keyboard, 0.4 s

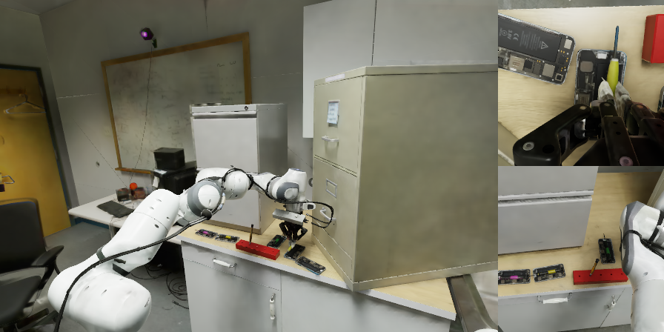R 165 623 1027, -7 100 -1, -84 -6 54, 12. Camera 669, -1 23 97, 100 4 0

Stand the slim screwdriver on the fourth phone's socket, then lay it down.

> d1 f13 x12
